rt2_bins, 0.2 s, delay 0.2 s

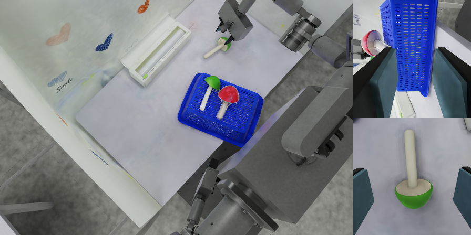R 465 -370 142, 14 26 -96, 96 -29 6, 65. L 113 90 129, 31 -85 -42, -15 39 -91, 28. Camera 142 271 1234, 18 -19 -96, -72 -69 0

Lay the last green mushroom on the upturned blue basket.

0 130 127 101 129 128 133 115 128 128 128 128 128 128 167
